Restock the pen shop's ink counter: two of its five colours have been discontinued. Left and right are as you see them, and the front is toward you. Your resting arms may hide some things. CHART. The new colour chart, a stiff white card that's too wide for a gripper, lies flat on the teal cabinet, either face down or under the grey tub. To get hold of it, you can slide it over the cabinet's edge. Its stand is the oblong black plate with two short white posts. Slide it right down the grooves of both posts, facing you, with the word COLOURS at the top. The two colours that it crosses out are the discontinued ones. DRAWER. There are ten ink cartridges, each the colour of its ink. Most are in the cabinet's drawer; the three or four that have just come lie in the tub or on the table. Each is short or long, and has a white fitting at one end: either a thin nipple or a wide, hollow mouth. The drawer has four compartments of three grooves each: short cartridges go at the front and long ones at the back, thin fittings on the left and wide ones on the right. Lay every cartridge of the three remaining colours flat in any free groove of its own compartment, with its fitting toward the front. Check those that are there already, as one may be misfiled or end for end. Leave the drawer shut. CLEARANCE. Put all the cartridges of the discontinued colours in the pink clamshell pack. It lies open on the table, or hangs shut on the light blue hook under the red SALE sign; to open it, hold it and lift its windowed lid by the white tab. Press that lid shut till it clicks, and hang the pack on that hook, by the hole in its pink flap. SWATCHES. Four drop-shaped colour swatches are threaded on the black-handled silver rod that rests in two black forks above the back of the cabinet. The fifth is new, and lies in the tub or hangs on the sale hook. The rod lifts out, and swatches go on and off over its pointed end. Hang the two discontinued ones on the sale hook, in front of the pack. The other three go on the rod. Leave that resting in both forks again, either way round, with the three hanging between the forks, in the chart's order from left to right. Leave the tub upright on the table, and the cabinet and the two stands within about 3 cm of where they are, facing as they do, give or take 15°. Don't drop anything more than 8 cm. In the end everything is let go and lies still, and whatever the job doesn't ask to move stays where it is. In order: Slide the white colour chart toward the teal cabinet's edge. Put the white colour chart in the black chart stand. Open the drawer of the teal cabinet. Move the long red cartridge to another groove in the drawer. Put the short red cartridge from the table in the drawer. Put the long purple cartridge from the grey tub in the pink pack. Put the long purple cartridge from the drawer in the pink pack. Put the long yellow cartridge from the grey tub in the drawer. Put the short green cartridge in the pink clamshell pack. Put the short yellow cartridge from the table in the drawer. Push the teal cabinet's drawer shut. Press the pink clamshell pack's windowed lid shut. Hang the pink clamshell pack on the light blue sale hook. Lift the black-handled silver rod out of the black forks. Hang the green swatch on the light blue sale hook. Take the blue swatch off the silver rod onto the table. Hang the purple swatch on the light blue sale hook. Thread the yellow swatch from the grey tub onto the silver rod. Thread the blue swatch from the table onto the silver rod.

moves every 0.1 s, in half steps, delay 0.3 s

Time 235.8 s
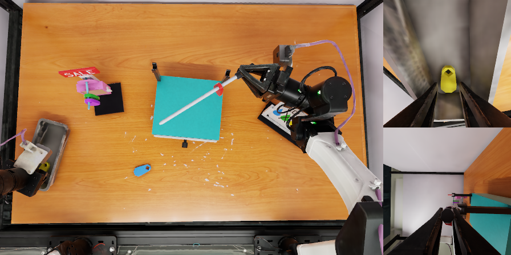C585 R531634296409499542499600499015 L390686231498600502591503458037

hold
hold
L500502500499500502494
L500502500499500502494
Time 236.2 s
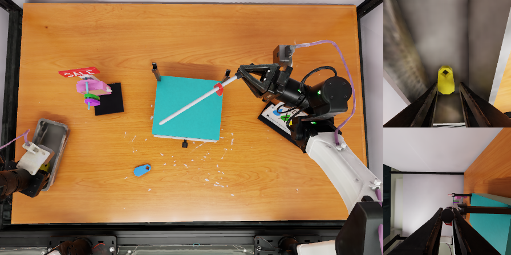C585 R531634296409499542499600499015 L390687230497600501591503459037

L499502502500500500488
L497502501502500501488
L497502503502500501491
L497502503502500501493
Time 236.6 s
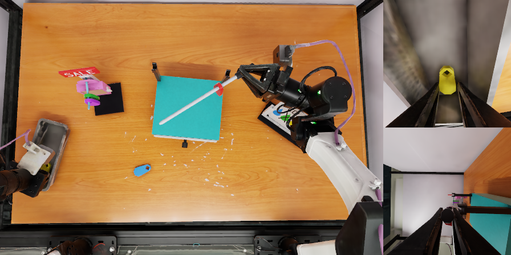C585 R531634296409499542499600499015 L391687230498600501591503459030

L497502503502500501494
L497502503502500501494
L497488501502500501504
L497474501
